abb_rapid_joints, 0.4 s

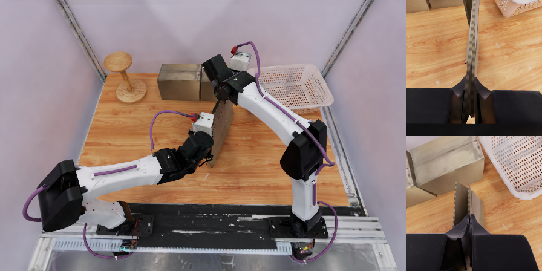R joints 38 117 114 -47 44 45, 458 -71 232, 79 -26 -56, -36 -93 -8, 2. L joints -60 80 49 0 -34 -24, 266 12 174, 84 -33 -43, -33 -94 9, 7. Camera -117 14 859, 51 2 -86, 2 -100 -2
T_ROB_R: MoveAbsJ [38.5,117.1,114.4,-47.5,43.8,45.5], vmax, fine, tool0;
T_ROB_R: g_MoveTo 2.3;
T_ROB_L: MoveAbsJ [-60.1,79.8,48.5,0.2,-34.4,-23.9], vmax, fine, tool0;
T_ROB_L: g_MoveTo 7.4;

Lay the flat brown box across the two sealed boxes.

T_ROB_R: MoveAbsJ [38.4,117.1,114.2,-46.9,44.0,45.2], vmax, fine, tool0;
T_ROB_R: g_MoveTo 0.0;
T_ROB_L: MoveAbsJ [-60.1,79.5,48.4,1.3,-34.2,-24.1], vmax, fine, tool0;
T_ROB_L: g_MoveTo 0.0;
